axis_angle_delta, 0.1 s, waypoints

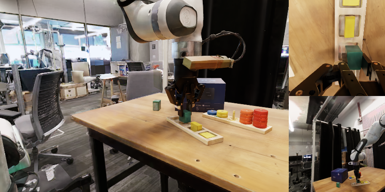R 511 34 51, 0 0 -100, -95 30 0, 25. Camera 59 -307 224, 63 75 -21, 76 -65 -3

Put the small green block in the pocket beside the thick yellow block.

position: 0.3 0.0 -0.4; rotation: 0.80 -0.56 0.21 0.4; gripper: 0.0
